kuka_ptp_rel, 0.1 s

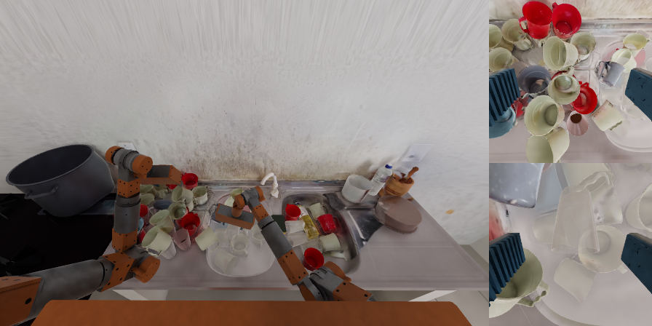R joints 133 -115 -110 -56 -4 86 43, 483 66 196, 26 15 -95, -18 -96 -20, 79. L joints -121 -95 113 -124 5 127 -19, 527 319 433, 50 0 -87, 0 -100 0, 88. Torso joints 359. Base. Camera 56 1 925, 77 1 -63, 1 -100 -1

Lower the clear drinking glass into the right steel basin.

R: PTP_REL {A1 0.02, A2 0.00, A3 0.00, A4 0.77, A5 0.00, A6 -0.76, A7 0.07}
R: GRIP(79.3)
